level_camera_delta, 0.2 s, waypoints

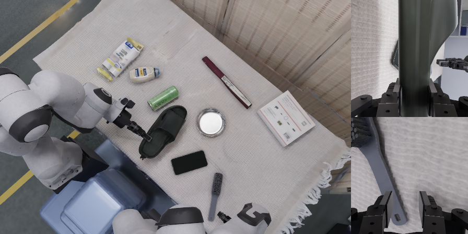R 200 1418 -83, -38 85 35, 69 52 -51, 28. L -130 1341 250, 74 42 -52, 33 -91 -25, 22. Camera 1460, 0 97 24, 100 0 0

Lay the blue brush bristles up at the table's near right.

R502494502500502498499 L500500500500500500478
